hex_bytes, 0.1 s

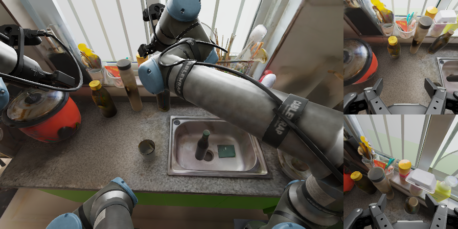R -85 348 600, -37 72 59, 86 3 50, 84. L -364 333 373, 3 87 49, 100 -2 -3, 88. Camera 747, -2 79 62, 100 2 0

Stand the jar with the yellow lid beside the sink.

6EA9CF63A7897D986C0BB800800800800800800000
